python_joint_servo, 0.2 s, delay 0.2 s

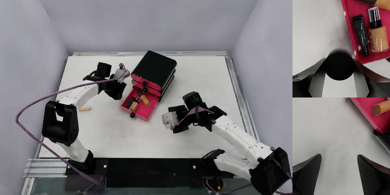R joints 33 62 44 -39 -26 -68, 202 -121 134, 19 64 -75, 90 19 39, 60. L joints -15 97 69 -31 17 24, 372 174 108, 41 -40 -82, -69 -72 1, 47. Camera -163 1 959, 51 2 -86, 1 -100 -2
right.servo_j([0.582, 1.088, 0.768, -0.676, -0.448, -1.192])
right.gripper.move(0.060)
left.servo_j([-0.262, 1.693, 1.196, -0.542, 0.301, 0.421])
left.gripper.move(0.047)

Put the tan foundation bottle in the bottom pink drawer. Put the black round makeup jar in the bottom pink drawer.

right.servo_j([0.582, 1.088, 0.767, -0.676, -0.448, -1.194])
left.servo_j([-0.453, 1.645, 1.115, -0.430, 0.197, 0.253])
left.gripper.move(0.001)
